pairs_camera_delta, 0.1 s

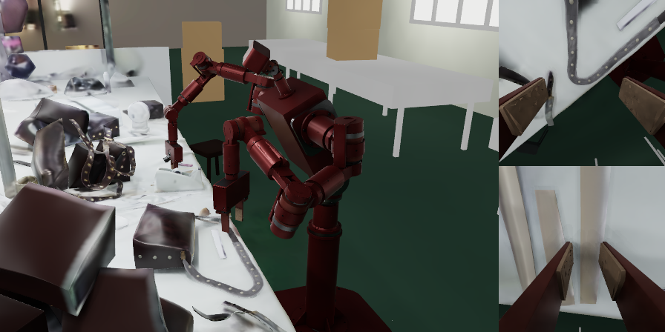R -370 24 2352, -1 94 34, -46 -30 84, 25. L -50 167 1406, 0 94 34, 46 -31 83, 74. Base. Head -22 60. Camera 853, 0 -94 -34

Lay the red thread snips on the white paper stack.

R: position x=+3 y=-27 z=+1 rotation rx=+0.1 ry=+3.2 rz=+1.1 grip=+23 | L: position x=+0 y=+0 z=+0 rotation rx=+0.0 ry=+0.0 rz=+0.1 grip=+1 | base forward=+0 left=+0 turn_left=+0.1 | head pan=-0.1 tilt=-0.1
